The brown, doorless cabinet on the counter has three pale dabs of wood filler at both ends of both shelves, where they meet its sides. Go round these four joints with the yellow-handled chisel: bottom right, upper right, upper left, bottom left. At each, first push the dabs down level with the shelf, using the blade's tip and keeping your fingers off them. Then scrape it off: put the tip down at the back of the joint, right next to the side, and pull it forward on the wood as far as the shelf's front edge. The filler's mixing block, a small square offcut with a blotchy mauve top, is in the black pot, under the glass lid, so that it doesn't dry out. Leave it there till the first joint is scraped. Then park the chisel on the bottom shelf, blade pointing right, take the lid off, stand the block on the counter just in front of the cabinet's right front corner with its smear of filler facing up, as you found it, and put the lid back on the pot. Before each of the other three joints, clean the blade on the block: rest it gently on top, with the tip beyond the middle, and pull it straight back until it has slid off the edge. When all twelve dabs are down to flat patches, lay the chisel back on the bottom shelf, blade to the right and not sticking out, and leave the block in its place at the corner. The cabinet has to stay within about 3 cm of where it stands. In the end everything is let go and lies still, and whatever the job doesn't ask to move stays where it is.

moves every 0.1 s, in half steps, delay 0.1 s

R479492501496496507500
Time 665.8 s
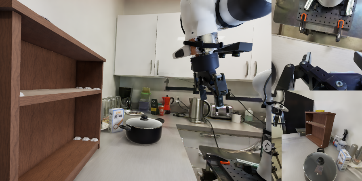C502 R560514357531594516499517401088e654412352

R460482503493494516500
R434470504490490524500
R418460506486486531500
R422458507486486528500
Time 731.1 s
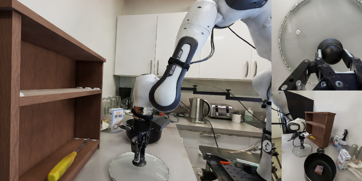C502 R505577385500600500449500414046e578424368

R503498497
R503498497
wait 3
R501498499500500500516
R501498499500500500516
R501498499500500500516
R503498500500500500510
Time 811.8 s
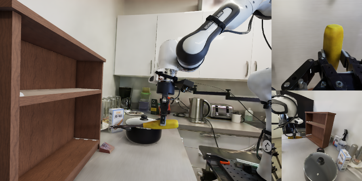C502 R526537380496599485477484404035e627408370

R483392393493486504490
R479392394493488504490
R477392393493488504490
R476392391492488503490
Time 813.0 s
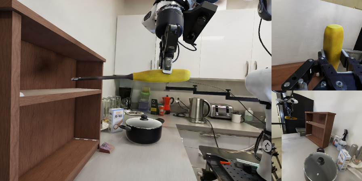C502 R512491329492596472497472404035e635408369

R428500459500494497490
R421516469501494496490
R426520477501494496490
R428522482501492496490
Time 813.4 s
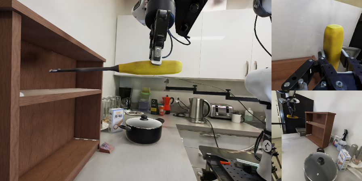C502 R504490324493596472498472404035e626408366

R434520484501492499490
R442516487500494500490
R456510490500494500490
R469504491500492500490
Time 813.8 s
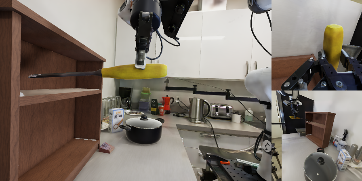C502 R496493322494596473499472404035e618408362

R480500492500492500490
R487500490500492500490
R492500492500490500490
R494502492499490499490
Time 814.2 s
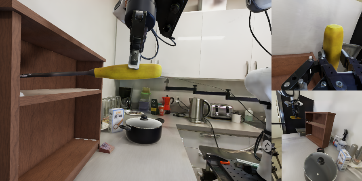C502 R494493320494596473500473404035e615408360

R494502492499490499490
R494502492499492499490
R494502492500492497490
R494502492500490497490
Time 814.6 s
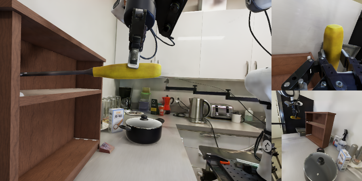C502 R494493319494596472503472404035e615408360

R493502490501490499490
R493504490500490500490
R493504490500490500490
R493504490499490499490
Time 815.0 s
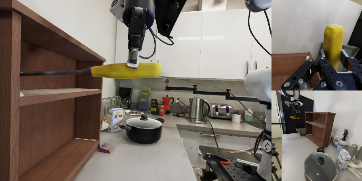C502 R494493318495596472504473404035e614408360

R500500500500500500490
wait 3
R500510506503502503490
R500520511503504506490
R499524513504504507490
R500528514506504506490
R503522506503500503490
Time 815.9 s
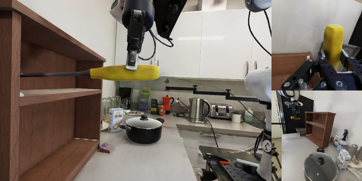C502 R493495319494596473503473404035e614408359

R503516500500496500490
R500514500
R500516500
R499520501499496499490
R499522501
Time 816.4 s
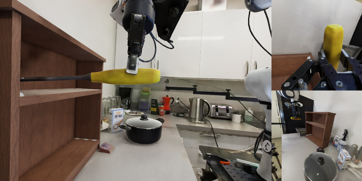C502 R493496318494596473503473404035e613408359

R499524501
R499524501500496497490
R499524501
R497522500
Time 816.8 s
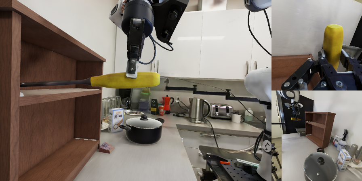C502 R493498319495596473503473404035e612409359

R497522500
R497520500
R497522500
R497524500500496500490
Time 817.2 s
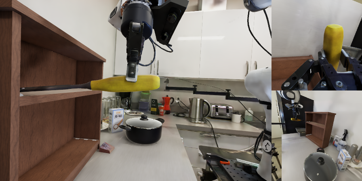C502 R493500319496596473502473404034e611409358

R497526500
R497528500499496499490
R496528501
R500500500500500500490
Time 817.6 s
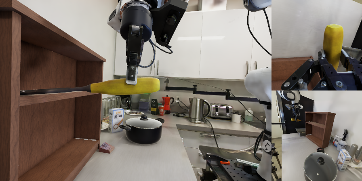C502 R494501318498596473502473404035e611409358

R500500500
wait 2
R493482504501500499490
R484466507503498497490
R463458508
